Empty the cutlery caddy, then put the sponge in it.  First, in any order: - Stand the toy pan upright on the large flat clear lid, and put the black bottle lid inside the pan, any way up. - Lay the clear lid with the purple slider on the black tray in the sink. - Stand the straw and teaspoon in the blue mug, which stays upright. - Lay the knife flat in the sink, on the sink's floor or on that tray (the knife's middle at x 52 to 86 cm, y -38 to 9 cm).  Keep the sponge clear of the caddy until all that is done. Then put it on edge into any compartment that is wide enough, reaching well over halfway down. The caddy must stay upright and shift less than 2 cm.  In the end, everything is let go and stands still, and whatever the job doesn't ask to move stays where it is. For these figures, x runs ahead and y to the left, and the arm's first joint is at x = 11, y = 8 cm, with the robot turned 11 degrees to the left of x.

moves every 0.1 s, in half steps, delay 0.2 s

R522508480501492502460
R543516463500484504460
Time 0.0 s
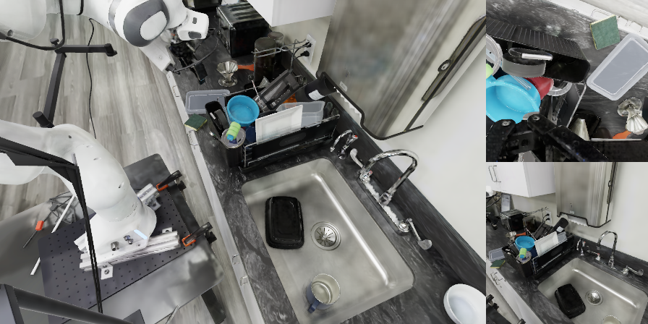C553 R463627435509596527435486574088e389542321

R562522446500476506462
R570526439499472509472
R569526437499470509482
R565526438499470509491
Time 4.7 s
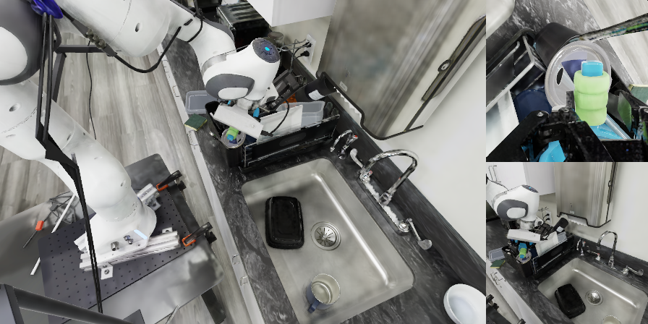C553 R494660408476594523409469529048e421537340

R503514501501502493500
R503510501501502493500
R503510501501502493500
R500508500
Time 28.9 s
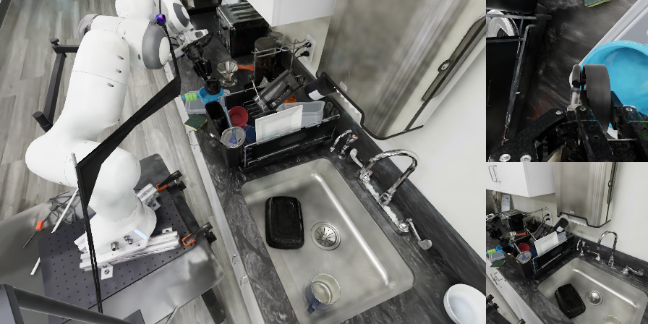C553 R465681499541582460441557557022e427586413

R498496496
R498496496
R498496496
R498496496
R498496496
R498514496
R498526496
R498538496
R498542496
R500540500
R502536504
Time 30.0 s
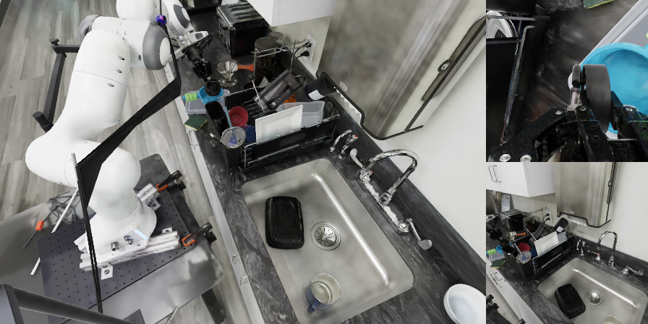C553 R464684498541582459440558556022e427587413

R502532506
R502530506
R503530507506502498490
R502528506506502498490
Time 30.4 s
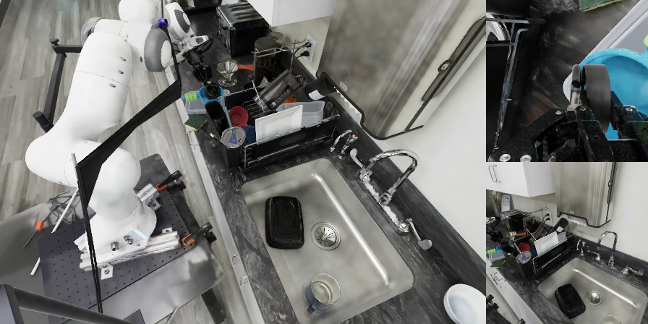C553 R464687498541581459440558555022e428589414

R504522505505502496490
R504516505505504496490
R504514505505504496490
R505512507505504496490
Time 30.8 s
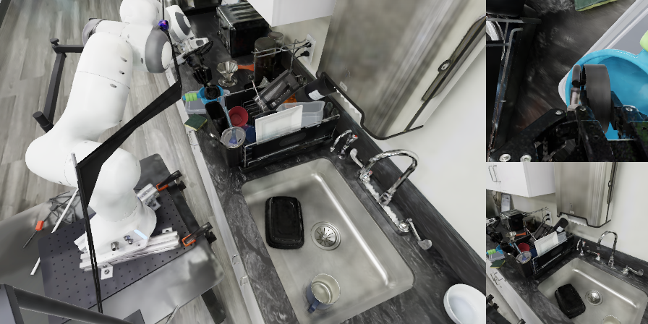C553 R464689498540582459439558555022e428590414

R505512507505504496490
R504510505505502496490
R502506504
hold
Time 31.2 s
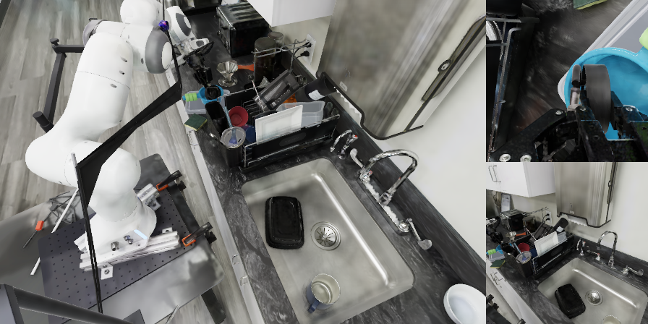C553 R464691498541582459441557556022e428590415

hold
hold
hold
hold
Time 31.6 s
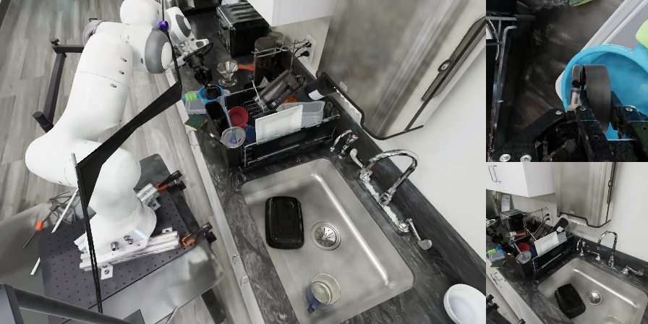C553 R464691499541582460441558557022e427591415

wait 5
R499496498501500502518
R499496498501500502518
R501498497501500502518
R501500497500500500511
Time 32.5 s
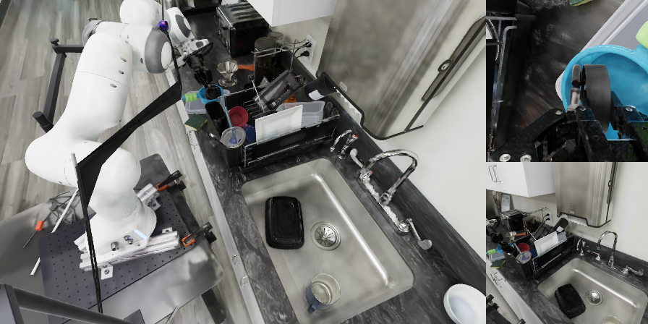C553 R464691499542582460441558557029e427590415

hold
R500504500
hold
hold
